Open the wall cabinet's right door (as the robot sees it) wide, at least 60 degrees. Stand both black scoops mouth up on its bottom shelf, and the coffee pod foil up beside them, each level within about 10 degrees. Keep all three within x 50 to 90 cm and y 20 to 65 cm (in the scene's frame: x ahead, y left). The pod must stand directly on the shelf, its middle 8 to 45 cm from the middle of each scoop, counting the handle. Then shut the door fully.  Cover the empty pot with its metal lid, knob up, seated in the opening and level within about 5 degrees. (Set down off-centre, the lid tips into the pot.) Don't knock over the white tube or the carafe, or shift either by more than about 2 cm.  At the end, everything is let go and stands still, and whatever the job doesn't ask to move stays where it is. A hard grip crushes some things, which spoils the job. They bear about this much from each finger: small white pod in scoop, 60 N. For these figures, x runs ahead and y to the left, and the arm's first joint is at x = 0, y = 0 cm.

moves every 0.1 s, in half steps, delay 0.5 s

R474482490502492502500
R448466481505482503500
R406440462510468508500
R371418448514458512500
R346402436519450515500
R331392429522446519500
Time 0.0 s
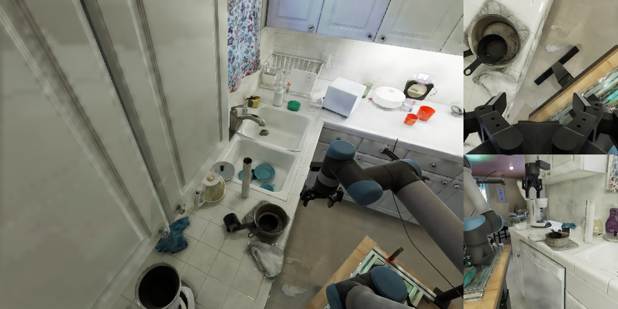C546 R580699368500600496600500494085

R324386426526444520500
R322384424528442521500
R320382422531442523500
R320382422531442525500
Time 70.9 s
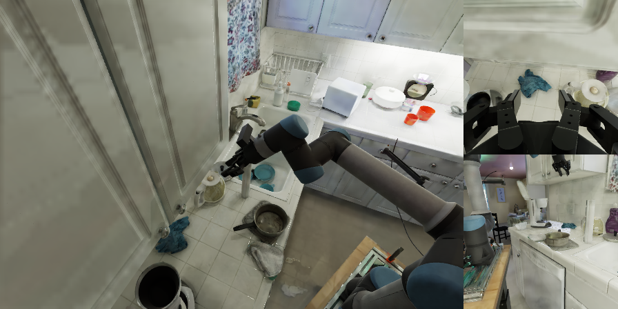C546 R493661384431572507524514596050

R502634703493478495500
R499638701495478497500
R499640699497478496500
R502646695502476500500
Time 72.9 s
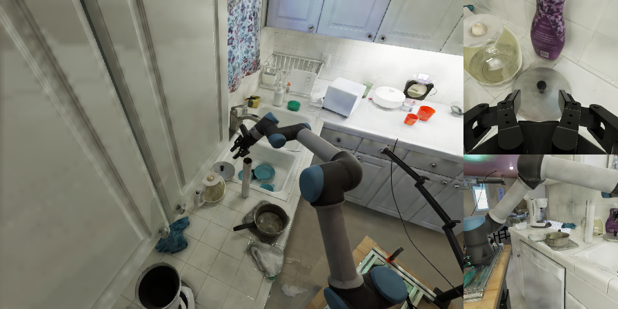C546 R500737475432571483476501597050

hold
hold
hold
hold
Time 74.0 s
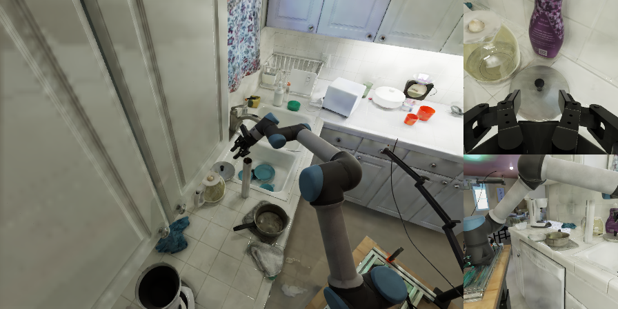C546 R500739476432571483476500597050

R437578479
R452552484
R468532490
R481518493
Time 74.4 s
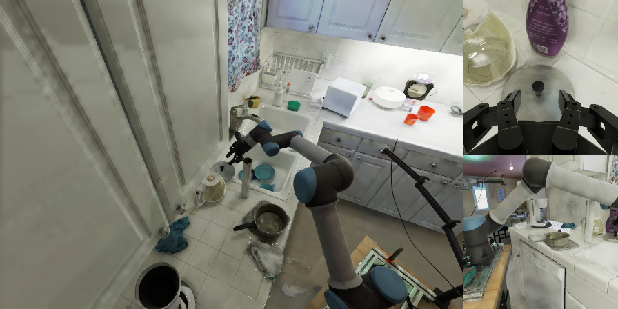C546 R492751474432571483476500597050

R489508496
R493504497
R495502497
hold
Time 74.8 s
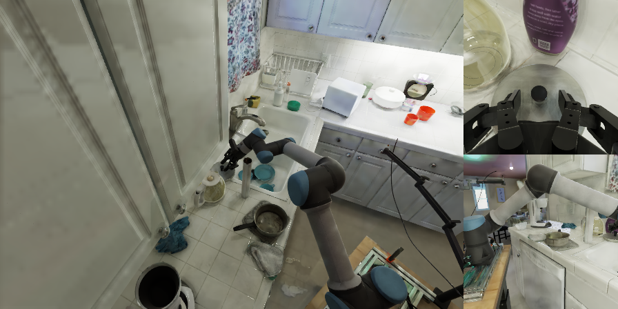C546 R485761472432571483476500597050

hold
hold
hold
hold
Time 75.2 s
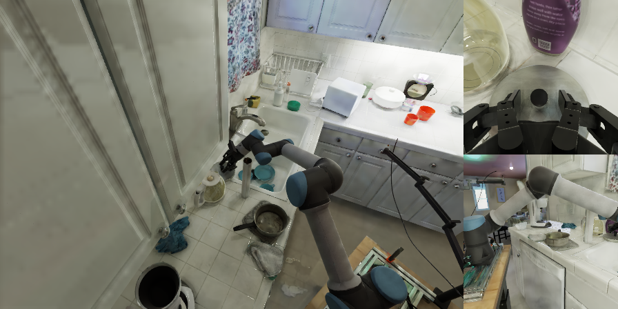C546 R483762471432571483476500597050

R502498500500500500460
R502498500500500500460
R502498500500500500460
hold
R502498502500500500460
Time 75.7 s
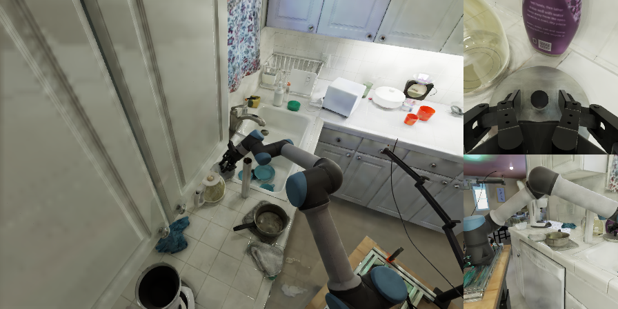C546 R483762471432571483476500597050

R502498502500500500476
R502498502500500500478
R500498502500500500478
R500498502500500500478
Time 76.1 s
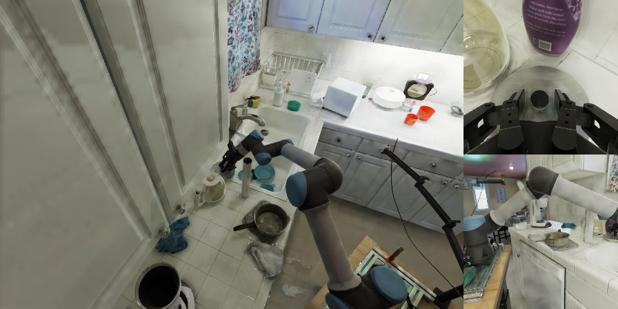C546 R483763471432571483476500597032

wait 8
R502498502
hold
R509476506
R516456509
R534430522
R551406536
R601402521502498502490
R647408504502494502490
R687422477502492502490
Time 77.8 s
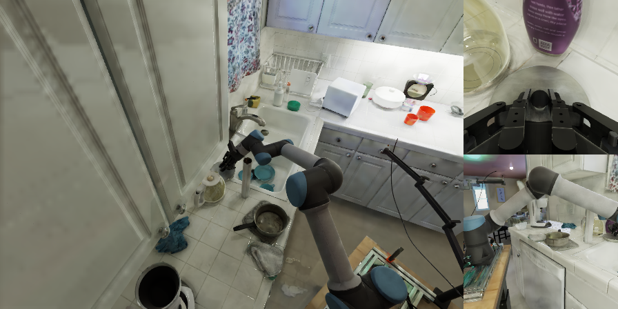C546 R483762471432571483476501597022

R712438456502490502490
R723448440502490502490
R725454429502490502490
R721456408504488501490
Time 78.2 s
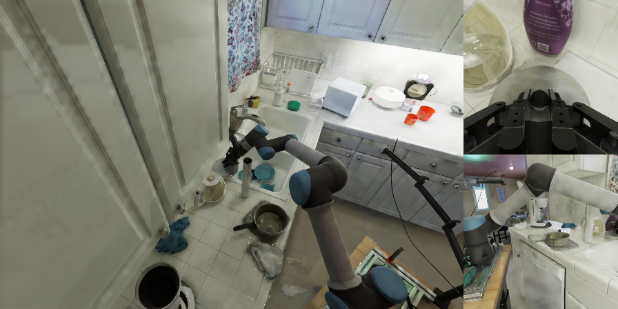C546 R490755473432571482476501597022

R714458391504486499490
R692460358502484500490
R671460329500482500490
R644462304498482502490
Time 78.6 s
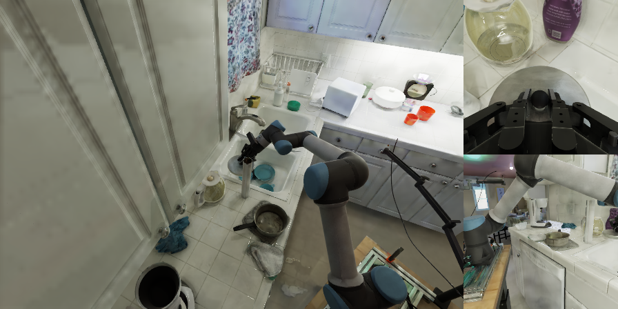C546 R514747470433571480472501596022

R623462289498480502490
R609464281498480502490
R603466279500480502490
R595468290500482500490
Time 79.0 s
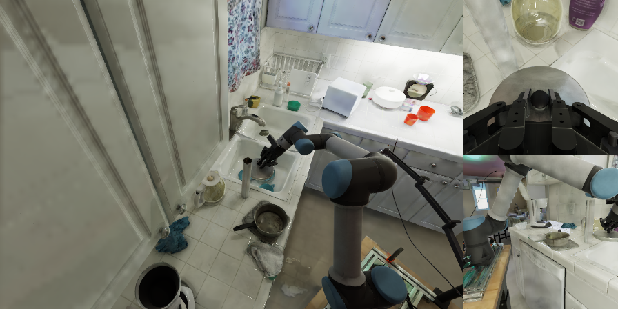C546 R539743457434571477467500594022

R587472304502484500490
R573474339502488500490
R560478371502490500490
R540484416
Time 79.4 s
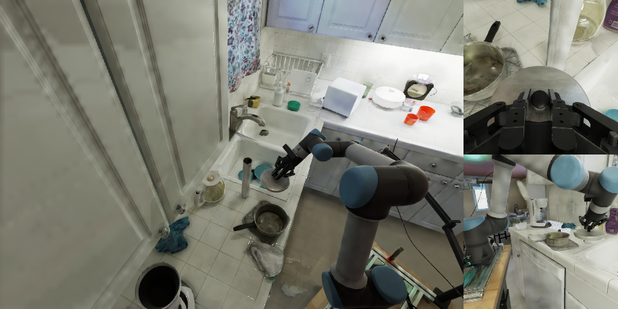C546 R556738433435571471459500591022

R525488449
R514492473
R508496486
R503496493
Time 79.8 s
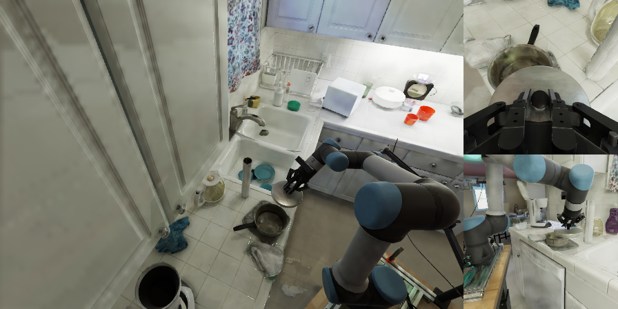C546 R566735410438571467453500588022

hold
hold
hold
hold
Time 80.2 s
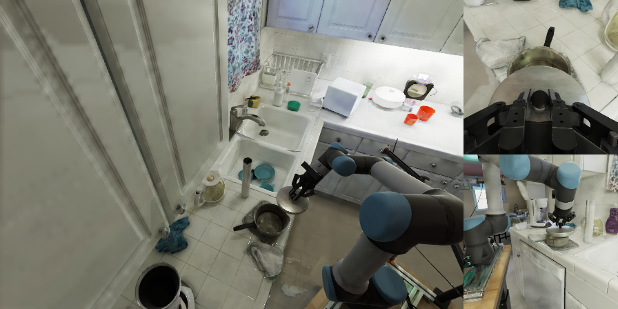C546 R570734402438571466451500587022

hold
hold
hold
R473508485
